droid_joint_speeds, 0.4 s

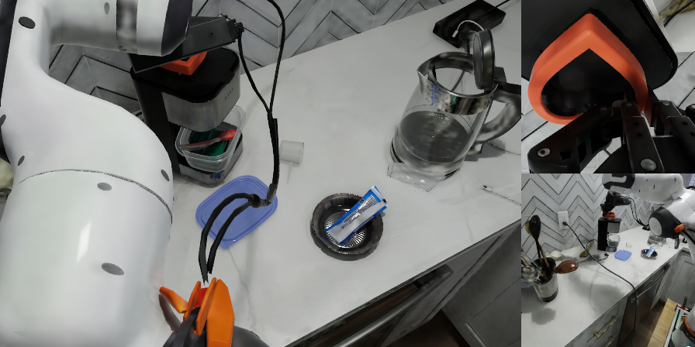R joints 7 32 -44 -66 35 116 -27, 755 -274 291, 44 -6 -90, 15 99 1, 13. Camera 151 -74 779, 48 -33 -81, -57 -82 0

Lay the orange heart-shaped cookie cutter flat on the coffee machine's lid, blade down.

[0.03, -0.01, 0.00, -0.08, 0.00, 0.06, -0.02, 1.00]
